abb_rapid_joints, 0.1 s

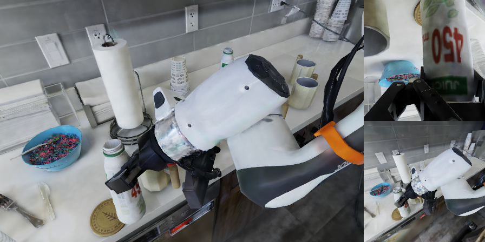R joints 12 13 28 -130 -36 189 38, 479 502 165, 45 58 -68, -64 74 21, 57. Camera 187 505 521, 67 -36 -65, -51 -86 -5
MoveAbsJ [11.5,13.2,28.4,-129.6,-36.2,189.3,38.1], vmax, fine, tool0;
g_MoveTo 56.6;

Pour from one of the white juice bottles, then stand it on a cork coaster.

MoveAbsJ [15.0,20.8,26.0,-121.0,-42.0,191.7,28.5], vmax, fine, tool0;
g_MoveTo 17.6;
